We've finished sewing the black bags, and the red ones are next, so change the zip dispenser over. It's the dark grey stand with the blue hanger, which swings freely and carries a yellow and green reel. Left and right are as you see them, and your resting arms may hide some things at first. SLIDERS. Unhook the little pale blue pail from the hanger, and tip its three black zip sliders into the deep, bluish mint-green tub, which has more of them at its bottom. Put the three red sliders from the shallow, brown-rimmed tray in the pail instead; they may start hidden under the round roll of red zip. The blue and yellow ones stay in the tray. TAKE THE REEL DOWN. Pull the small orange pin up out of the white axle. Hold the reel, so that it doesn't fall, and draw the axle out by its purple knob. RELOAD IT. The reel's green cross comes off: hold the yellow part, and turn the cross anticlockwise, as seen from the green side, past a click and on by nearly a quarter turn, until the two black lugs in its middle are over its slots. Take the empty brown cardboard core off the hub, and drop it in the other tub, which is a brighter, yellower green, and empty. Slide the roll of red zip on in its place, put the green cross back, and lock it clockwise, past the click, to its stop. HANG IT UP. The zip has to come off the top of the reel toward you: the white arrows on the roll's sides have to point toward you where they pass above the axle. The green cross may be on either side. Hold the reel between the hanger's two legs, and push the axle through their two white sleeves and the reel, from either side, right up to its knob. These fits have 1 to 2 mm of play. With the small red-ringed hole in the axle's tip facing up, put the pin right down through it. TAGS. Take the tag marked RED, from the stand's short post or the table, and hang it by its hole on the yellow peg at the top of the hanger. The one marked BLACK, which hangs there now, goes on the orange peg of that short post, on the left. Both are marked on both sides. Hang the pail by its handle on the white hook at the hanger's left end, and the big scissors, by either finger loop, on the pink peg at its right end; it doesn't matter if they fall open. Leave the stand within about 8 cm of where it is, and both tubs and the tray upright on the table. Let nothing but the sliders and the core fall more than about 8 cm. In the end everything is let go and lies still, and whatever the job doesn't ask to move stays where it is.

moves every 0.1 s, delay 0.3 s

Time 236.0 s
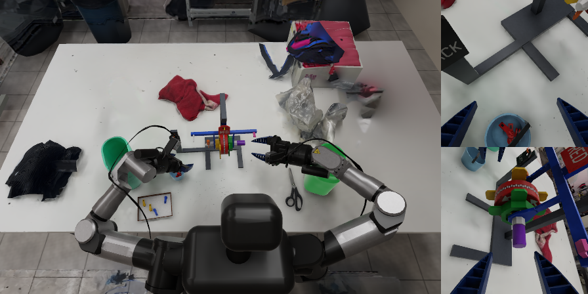C560 R534750397418540540497426567050e627704313 L456771391546575548582486444101e392736304

L486509487506502499500e496505469
L486507488506502501500e497503472
L487506489506501501500e498501474
L488505490505501501500e498499477
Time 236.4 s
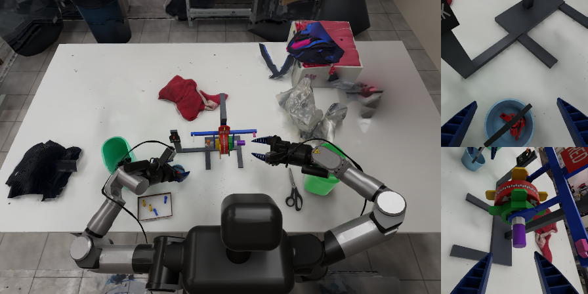C560 R534750397418540540497426567050e627704313 L452776385551568552577491437101e390740291

L489504492504500502500e499498482
L492502494503500502500e500498487
L496501496e500499492
L499500498e500500497
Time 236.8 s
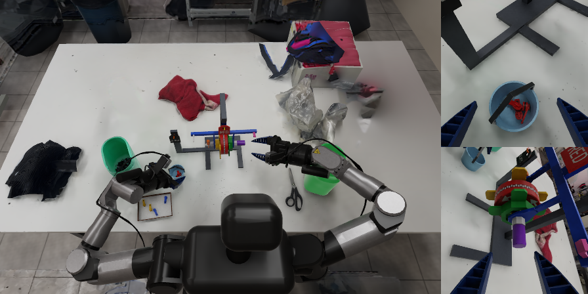C560 R534750397418540540497426567050e627704313 L447778382551565557576497435101e389741281

hold
hold
hold
hold
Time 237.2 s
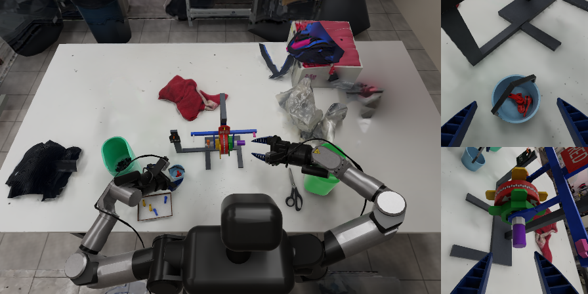C560 R534750397418540540497426567050e627704313 L446778380550564558576500435101e389741279

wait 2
L501506502
L503511505
L502509504
L502508504
L503511505
L504514506
L504513506
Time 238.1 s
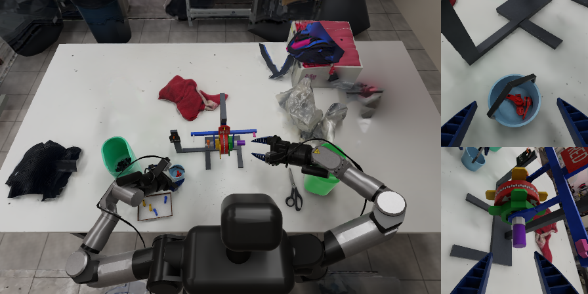C560 R534750397418540540497426567050e627704313 L447781381550564558576500434101e389742280

L503512505
L503511505
L502509504
L501504503500500500460
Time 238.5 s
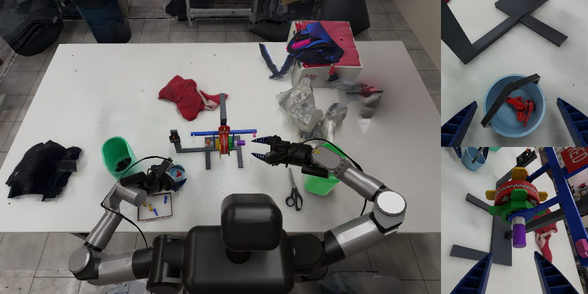C560 R534750397418540540497426567050e627704313 L448786383550564558576500434101e390744281

L500501502500500500460
L500499501501500500461
L499500501500500500480
L499500500500500500486
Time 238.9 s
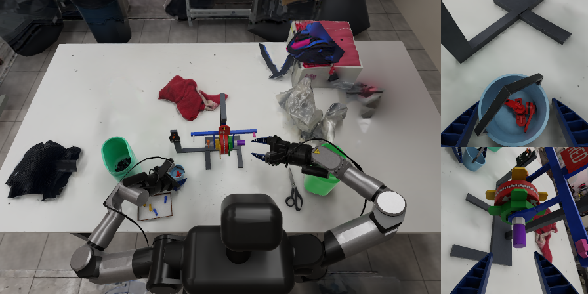C560 R534750397418540540497426567050e627704313 L449789384550564558576499435079e390745282

L500500500500500500486
L500500500500500500486
L500490500
L500480500
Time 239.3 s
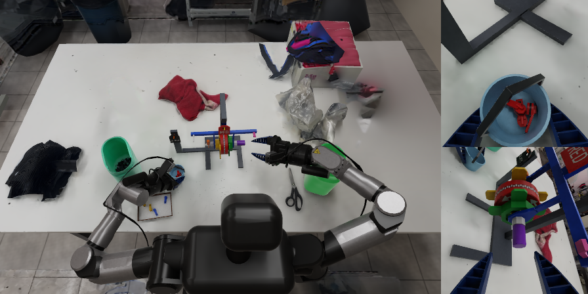C560 R534750397418540540497426567050e627704313 L449789384550564558576500435065e390745283

L500474501
L500475500
L500484500
L501494500
hold
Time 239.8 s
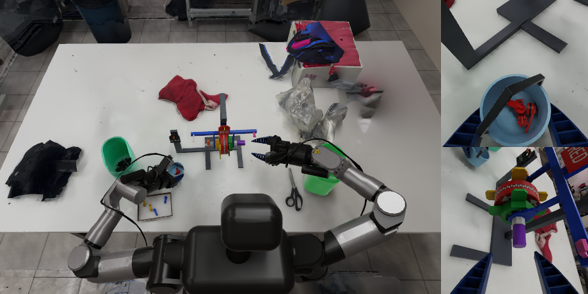C560 R534750397418540540497426567050e627704313 L449782384550564558576499435065e390742283

hold
hold
hold
L506491501
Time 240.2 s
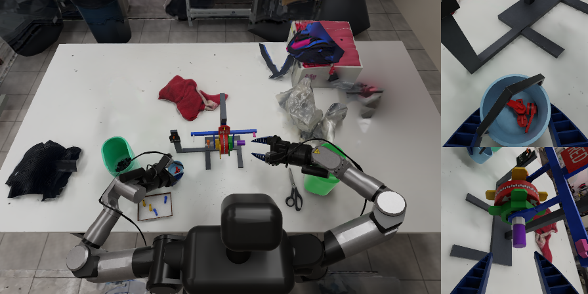C560 R534750397418540540497426567050e627704313 L449779384550564558576499435065e389740284

L512483502
L521470503501499501490
L527462503501498501490
L530457503502499501490
L530457503502499501490
L530457503502499501490
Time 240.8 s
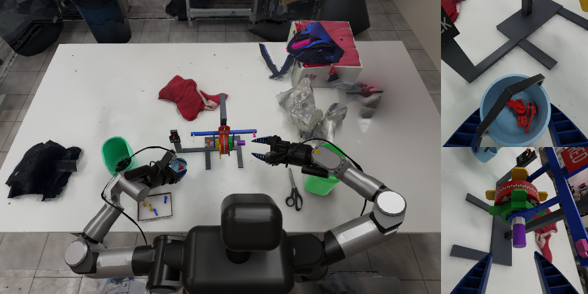C560 R534750397418540540497426567050e627704313 L455771385549565558577498437065e388735288

L530456504502499501490
L524465503
L519472503501500500490
L510486502
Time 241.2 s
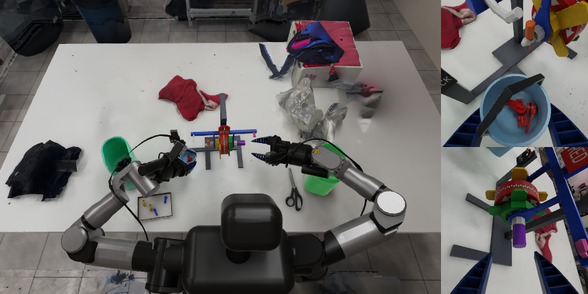C560 R534750397418540540497426567050e627704313 L467754387547564561579499439065e389723298

L505493501
hold
hold
hold
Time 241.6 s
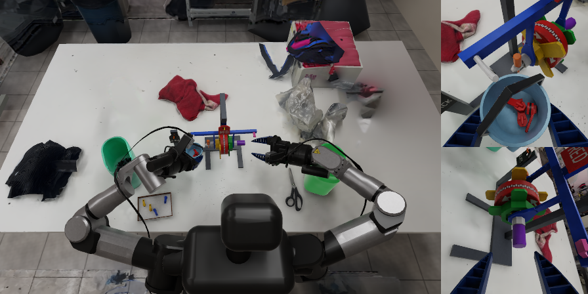C560 R534750397418540540497426567050e627704313 L473746387546564561580500439065e392719306

L500501506
L499501512
L499501514
L500502514
L501504514
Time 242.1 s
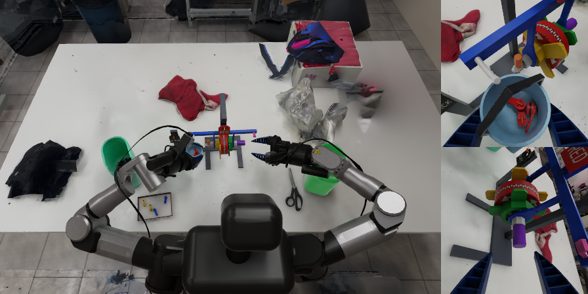C560 R534750397418540540497426567050e627704313 L473746389547564561580500439065e392720307

L500505514
L500504512
L501508507
L502512504
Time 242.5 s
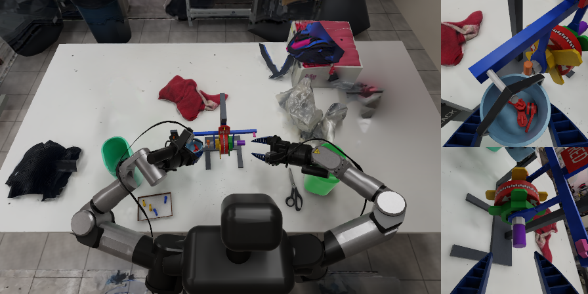C560 R534750397418540540497426567050e627704313 L472747395547564561580500439065e394723311

L501510501
L501507500
L501506500
L501505500501500500526
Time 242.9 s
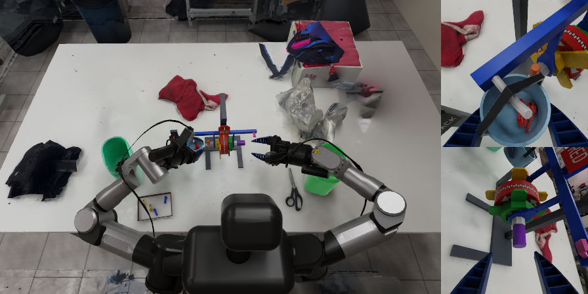C560 R534750397418540540497426567050e627704313 L472750397546564561580500440065e395726313

L501503499501501500526
L500501499500501500519
hold
hold
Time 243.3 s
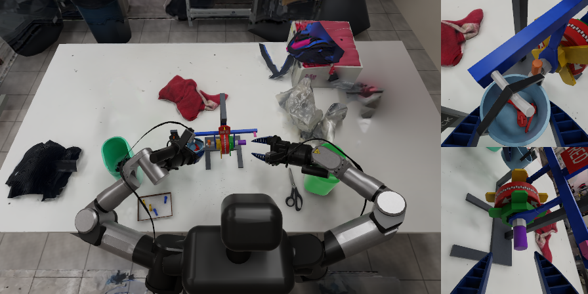C560 R534750397418540540497426567050e627704313 L473752398547563562580500440078e394727313

hold
hold
L496495496
L493491491
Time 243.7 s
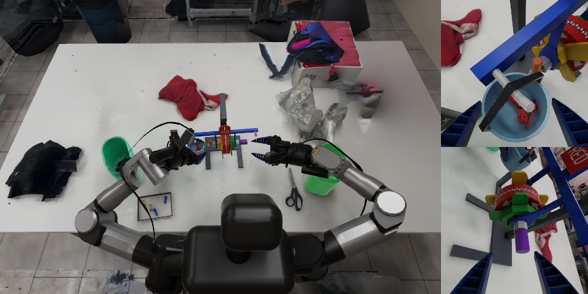C560 R534750397418540540497426567050e627704313 L473752397547563561579500439089e394727312

L488482483
L484476478
L481471478
L482471478
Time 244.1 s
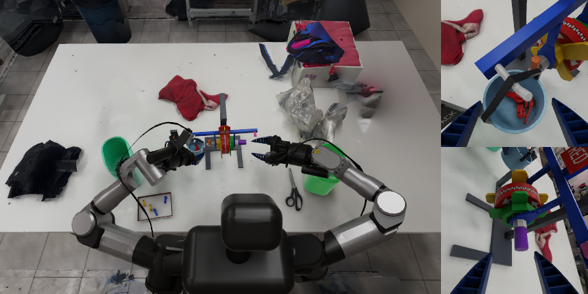C560 R534750397418540540497426567050e627704313 L471749395547564561579500439089e393724309

L486478483
L490485488
L496493494
L500497499
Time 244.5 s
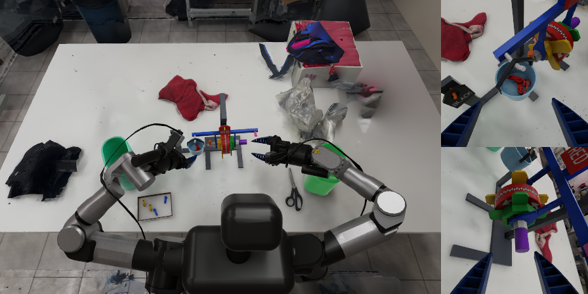C560 R534750397418540540497426567050e627704313 L464738386547563561579500439089e390715298

hold
hold
hold
hold
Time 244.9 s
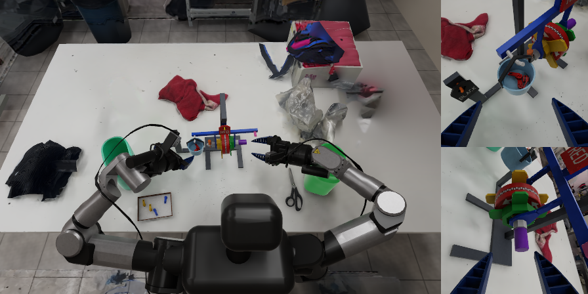C560 R534750397418540540497426567050e627704313 L462735384547564561579501439089e389716297

R500500499e500500500
R498502495498499499500e500499500
R496504490496497498500e499497500
R494504485495496497500e499496501
R495507483494496495500e498495500
R496509480493496494500e498493500
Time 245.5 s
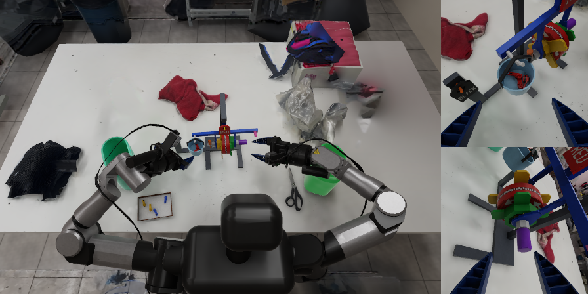C560 R533751396418542539495427569050e627703312 L462735384547564561579500439089e389716297

R499511478491497492500e498492500
R502514478491498490500e498492499
R506514480491499489500e498492499
R511516482491501488500e497491499
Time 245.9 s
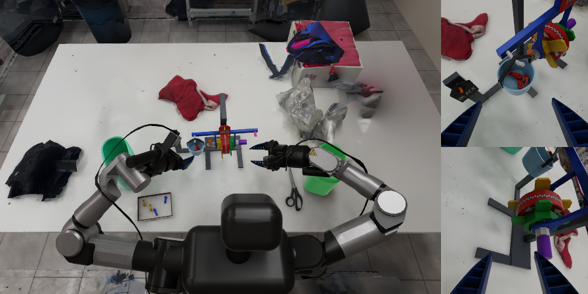C560 R532755388420551530487436575050e626701313 L463735384547564561579500439089e389716297

R516515486492504486500e497491498
R521515489493506485500e498491498
R524512493495507485500e498491497
R527510497496508486500e498492497
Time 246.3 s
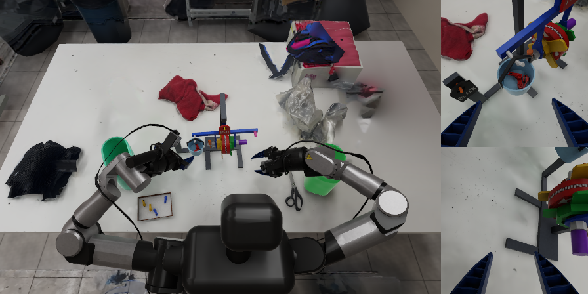C560 R536762381430568523478450584050e625698312 L463735384547564561579500439089e389716297

R528507500497510487500e498492497
R528504503499511487500e498493497
R526501505501510488500e498494498
R523499506501509491500e499495498
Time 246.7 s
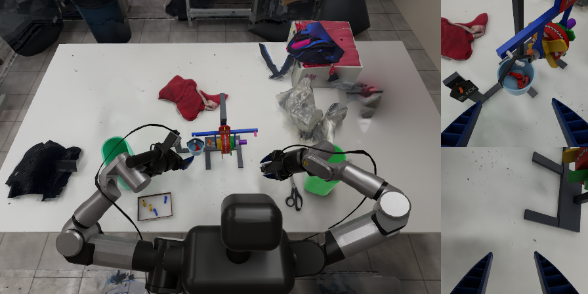C560 R547767379449583524480461590050e624695311 L463735384547564561579500439089e389716297

R519498505501508493500e499496498
R514498505502506495500e499497498
R508498503501503497500e499498499
R504499500e500499499
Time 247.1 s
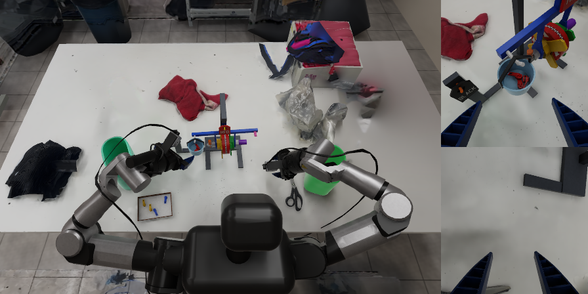C560 R558768381466589531488463592050e623692310 L463735384547564561579500439089e389716297

hold
hold
hold
hold
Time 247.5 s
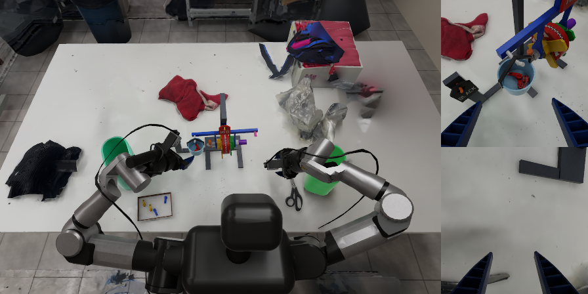C560 R561767382471590533490463592050e623692310 L463735384547564561579500439089e389716297

R503508496496502497500e496498506
R512527485487506490500e486494520
R526543473478511480500e473488535
R544543466475515471500e460483542
R557527469479516465500e454481539
R557507477486515466500e457484530
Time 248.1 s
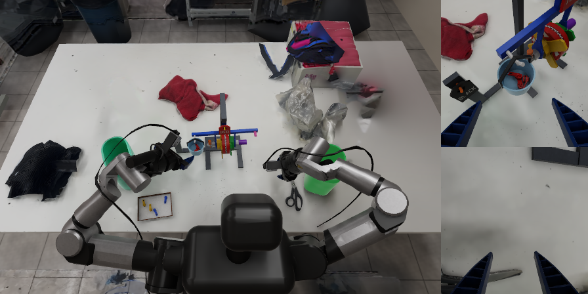C560 R565774378483596523494476597050e619690315 L463735384547564561579500439089e389716297

R538497488493510476500e468487518
R515498496498504490500e481489507
R504501499e488489501
Re490489499
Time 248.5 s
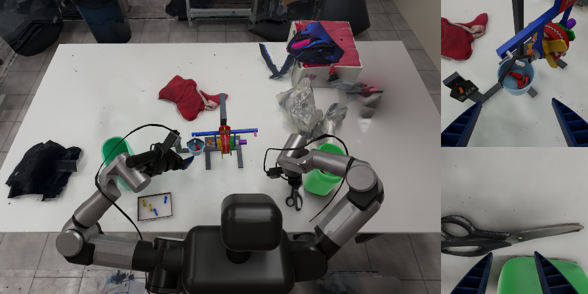C560 R586783367529596497511499599050e605686328 L463735384547564561579500439089e389716297

Re490489499
Re490488499
R503506499
R505512499499499500500
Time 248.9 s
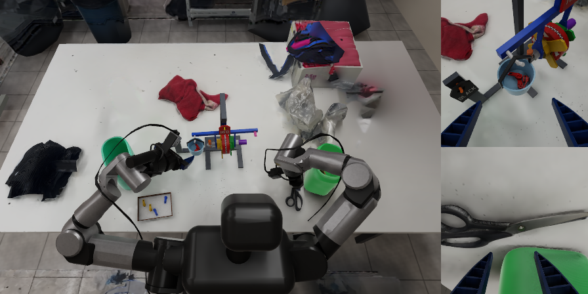C560 R588782366534594496513499599050e603686330 L463735384547564561579500439089e389716297

R505514498
R505514498e511517502
R505515499e512519502
R503516498
R496509499
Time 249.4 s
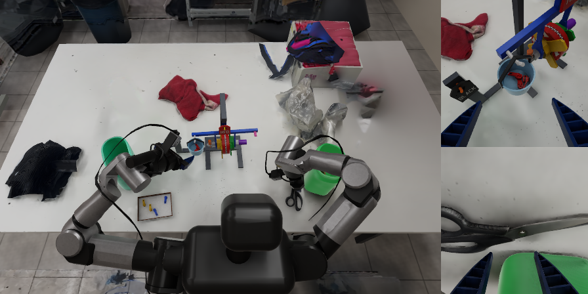C560 R590786366534594496512500599050e604688331 L463735384547564561579500439089e389716297

R488502501
R483500502e497510508
R482500503e497511508
R483502503
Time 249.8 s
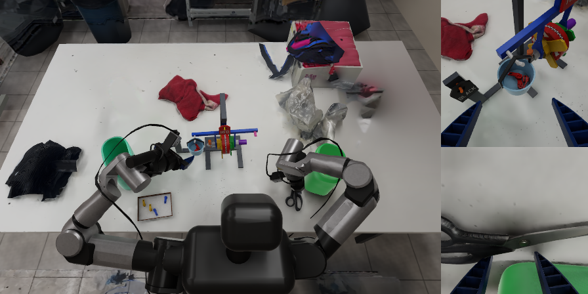C560 R591791366535594495513500599050e606693332 L463735384547564561579500439089e389716297

R482502503
R482501502
R482501502
R482500503
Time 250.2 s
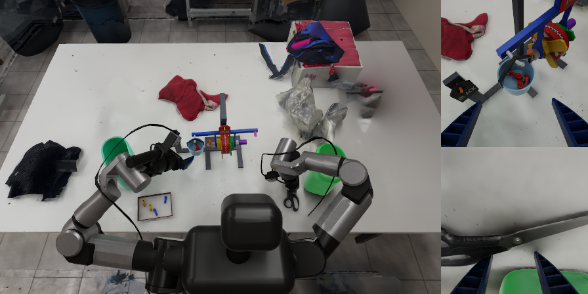C560 R585791367535594495513500599050e604696335 L463735384547564561579500439089e389716297

R487500502
R494477501
R499455501
R500465505
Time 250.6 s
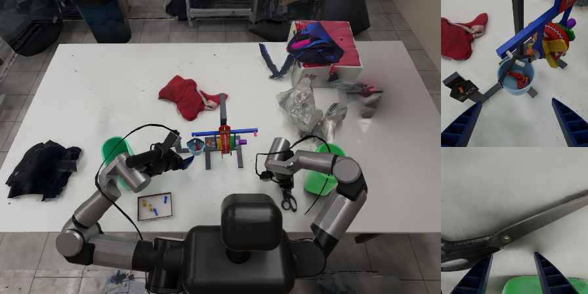C560 R580791367535594495513500599050e601695337 L463735384547564561579500439089e389716297

R499487504
hold
hold
hold
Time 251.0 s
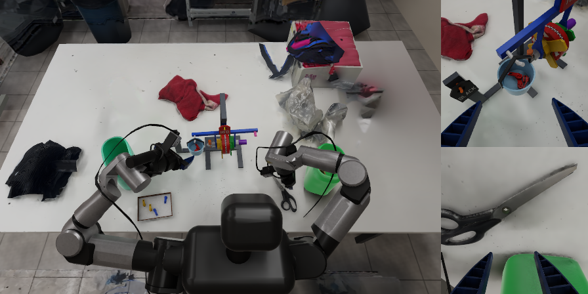C560 R579780367534594495513500599050e601691335 L463735384547564561579500439089e389716297

R499499500500498500500e500499499
R499500500499497501500e501499499
R499500500499495501500e502500499
R499501500498493502500e502500498
R498501500497490503500e503500498
R498501500496489503500e503500498
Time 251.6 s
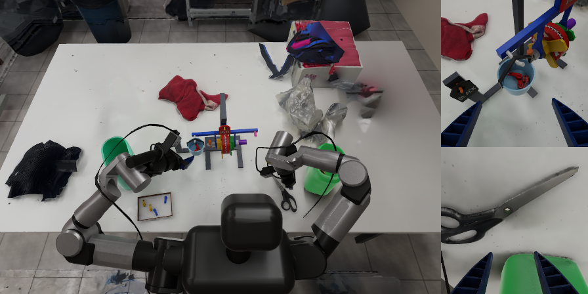C560 R579780367534594496509501600050e601690334 L463735384547564561579500439089e389716297

R497501499495487503500e503500498
R496502499495485504500e504501497
R496502500495483505500e505501496
R496502499495482505500e506500496
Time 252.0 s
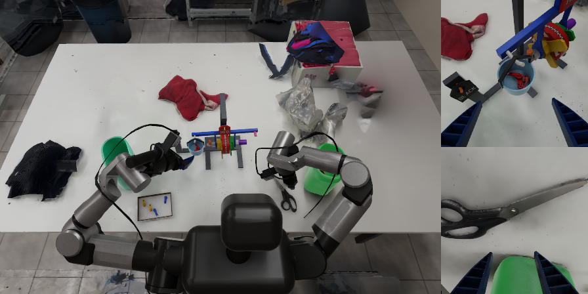C560 R579780367531595496494506600050e603690334 L463735384547564561579500439089e389716297

R495501499494481505500e505500496
R495501499494479506500e506500496
R495501500495478506500e507501495
R496501499495478506500e507501495
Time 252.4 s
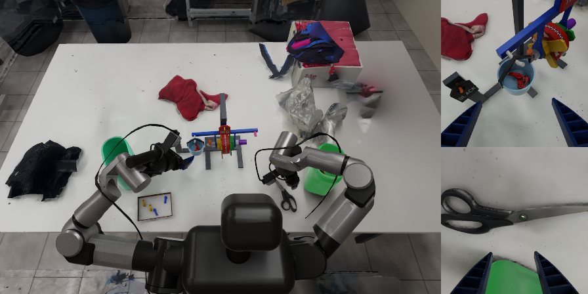C560 R577781367527596495469513594050e604690332 L463735384547564561579500439089e389716297

R495502499495477506500e506501495
R495501499496477506500e506500495
R495501499496476505500e506501495
R495501500497476505500e506501495
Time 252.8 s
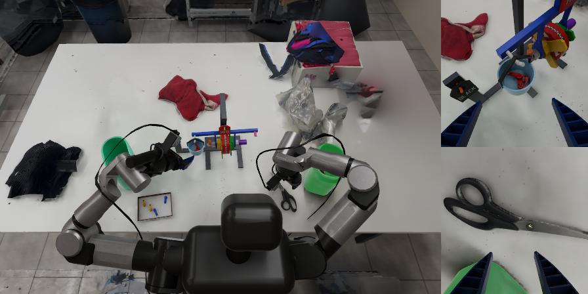C560 R575781367520598495439517577050e607691330 L463735384547564561579500439089e389716297

R494501500497476506500e506501494
R495500499497476506500e506500494
R495500499498476505500e506501494
R495500499499477504500e506501495
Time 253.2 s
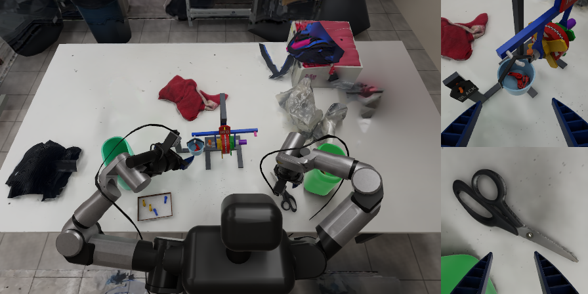C560 R573781367515599496414515549050e609691328 L463735384547564561579500439089e389716297

R495500500499477505500e505501495
R495499501499478505500e505500495
R496499500500480504500e505501495
R496499500501481503500e504501495
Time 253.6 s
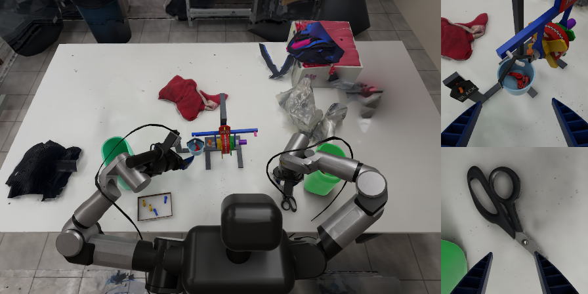C560 R571781366509600497402509516050e612691326 L463735384547564561579500439089e389716297

R496499500501482503500e504501496
R496499501500483503500e503501496
R497500501500485503500e503501497
R497500501501488502500e503500497
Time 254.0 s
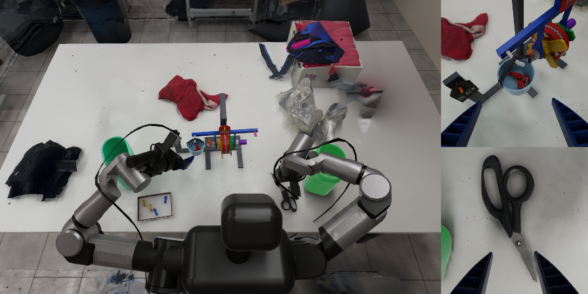C560 R570780366505600498401504486050e614691324 L463735384547564561579500439089e389716297

R498500500501490502500e503500497
R498500500501491502500e502500497
R499499500500494501500e502500498
R499499500500496500500e500500500
